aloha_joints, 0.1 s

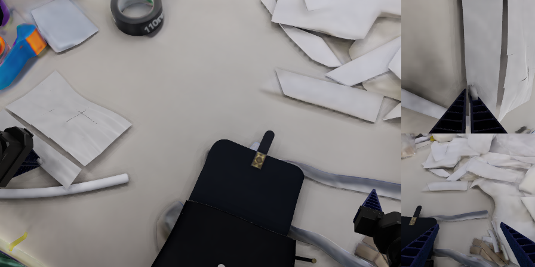R joints -10 -8 -6 -138 -15 88 -92, 432 -212 222, 78 14 -61, 17 -99 -2, 103. L joints 13 30 23 -107 46 78 26, 266 418 22, 34 -6 -94, 92 -18 34, 8. Camera 149 -8 879, 34 17 -92, 45 -89 0
[0.220, 0.522, 0.400, -1.870, 0.809, 1.366, 0.449, 0.08, -0.172, -0.138, -0.099, -2.416, -0.264, 1.537, -1.602, 1.00]

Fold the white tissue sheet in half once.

[0.220, 0.522, 0.400, -1.870, 0.809, 1.366, 0.449, 0.00, -0.172, -0.138, -0.099, -2.416, -0.264, 1.537, -1.602, 1.00]
